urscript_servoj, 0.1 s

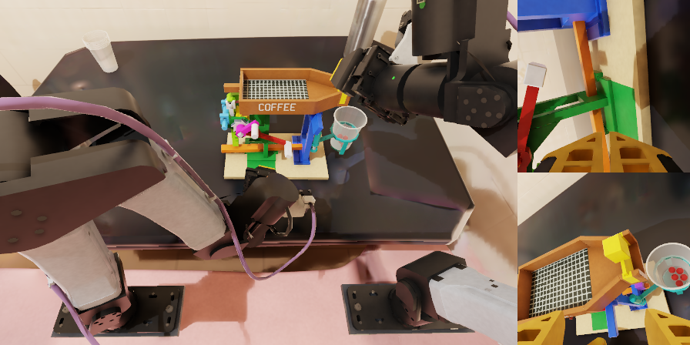R joints 22 53 54 -35 5 41, 286 -150 261, 79 22 -57, -12 -86 -50, 50. L joints -64 102 26 40 -45 66, 257 -11 50, 89 -21 -41, -39 14 -91, 0. Camera -81 11 547, 57 -1 -82, -1 -100 0
servoj([0.3801, 0.9272, 0.9374, -0.6147, 0.0876, 0.7190]) # right
rq_move(119) # right
servoj([-1.1165, 1.7756, 0.4551, 0.7010, -0.7882, 1.1505]) # left
rq_move(255) # left

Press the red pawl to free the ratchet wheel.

rq_move(118) # right
servoj([-1.0259, 1.9349, 0.5163, 0.9193, -0.7624, 1.2259]) # left
